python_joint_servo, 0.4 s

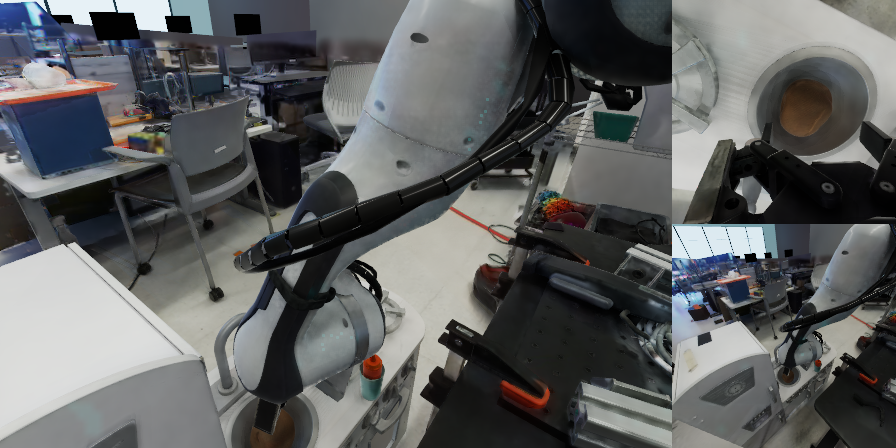R joints 19 85 2 -79 33 172 -37, 591 208 50, 12 17 -98, -42 90 10, 87. Camera 270 427 631, 57 -65 -49, -75 -66 0
arm.servo_j([0.335, 1.477, 0.035, -1.386, 0.571, 3.008, -0.646])
arm.gripper.move(0.087)

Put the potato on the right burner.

arm.servo_j([0.344, 1.535, 0.031, -1.314, 0.569, 3.012, -0.631])
